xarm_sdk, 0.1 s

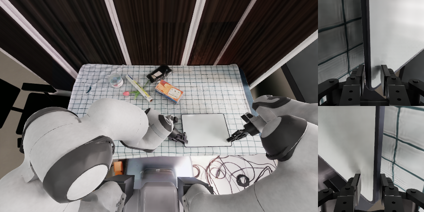R 321 -472 53, -40 66 -64, 0 -70 -72, 23. L 302 -177 49, -33 -70 -64, 5 -69 72, 20. Camera 186 -22 865, 40 1 -92, 3 -100 0
right.set_servo_cartesian([321.5, -472.4, 52.7, -131.7, 16.0, 17.3])
right.set_gripper_position(226)
left.set_servo_cartesian([302.4, -177.2, 48.8, 131.4, 15.2, -12.3])
left.set_gripper_position(201)

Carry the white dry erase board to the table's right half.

right.set_servo_cartesian([332.1, -473.2, 35.6, -130.2, 13.5, 16.7])
right.set_gripper_position(0)
left.set_servo_cartesian([323.7, -184.5, 35.4, 130.2, 13.3, -13.6])
left.set_gripper_position(1)
